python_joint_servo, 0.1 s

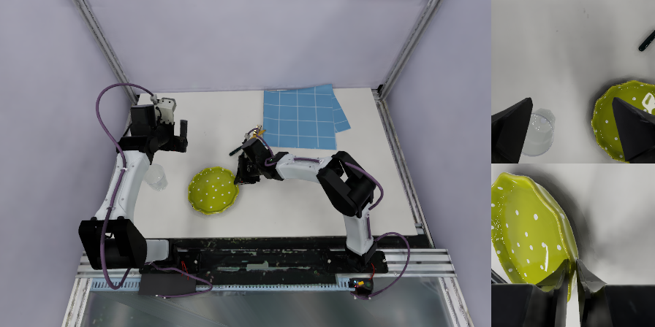R joints 46 116 72 -7 -10 44, 291 84 37, 29 58 -76, 20 -81 -55, 10. L joints 1 76 67 -34 8 9, 363 297 208, 73 -12 -68, -19 -98 -2, 89. Camera -162 26 955, 50 3 -87, 0 -100 -3
right.servo_j([0.807, 2.016, 1.254, -0.122, -0.181, 0.764])
right.gripper.move(0.010)
left.servo_j([0.026, 1.329, 1.172, -0.596, 0.133, 0.164])
left.gripper.move(0.089)

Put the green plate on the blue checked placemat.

right.servo_j([0.806, 1.949, 1.295, -0.187, -0.192, 0.763])
right.gripper.move(0.000)
